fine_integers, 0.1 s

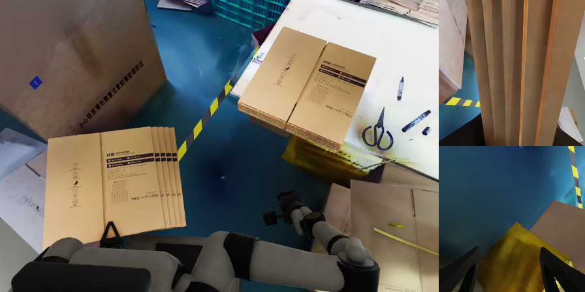R 313 -381 342, 52 25 -82, 74 35 58, 57. L 185 232 359, 96 27 -1, 5 -15 99, 28. Camera 3 -196 1415, 44 5 -90, 6 -100 -3
31321,-38110,34220,14593,22986,7364,5670,18453,23176,35937,12102,13457,15165,2834

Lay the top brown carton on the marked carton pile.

31082,-38064,34080,14686,23010,7363,5748,16744,25474,34004,11983,14492,16160,0
